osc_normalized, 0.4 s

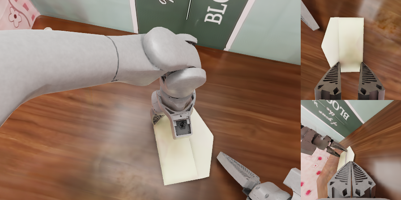R 418 -183 37, 55 72 -43, 25 -63 -73, 0. L 503 -23 19, 0 -1 -100, -37 93 -1, 82. Camera 296 -8 745, 32 7 -94, 21 -98 0

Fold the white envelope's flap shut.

[0.021, 0.018, -0.002, -0.001, 0.001, 0.000, 1.00, -0.016, 0.033, 0.065, -0.273, -0.114, -0.009, -0.28]
